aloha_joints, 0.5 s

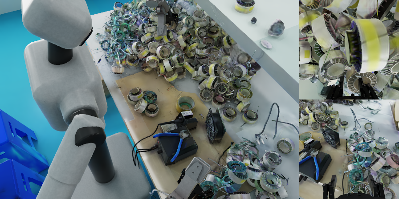R joints -54 31 80 -127 32 42 67, 263 -443 257, 76 30 -58, 37 -93 0, 70. L joints -106 51 125 -74 12 -3 -46, 620 401 161, 52 15 -84, -73 60 -34, 31. Camera 18 -611 1018, 25 54 -80, 91 -41 0
[-1.850, 0.882, 2.178, -1.289, 0.208, -0.058, -0.797, 0.43, -0.940, 0.537, 1.391, -2.214, 0.566, 0.739, 1.164, 1.00]

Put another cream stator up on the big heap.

[-1.994, 0.976, 2.160, -1.488, 0.177, -0.029, -0.957, 0.45, -0.940, 0.537, 1.391, -2.214, 0.566, 0.739, 1.164, 1.00]
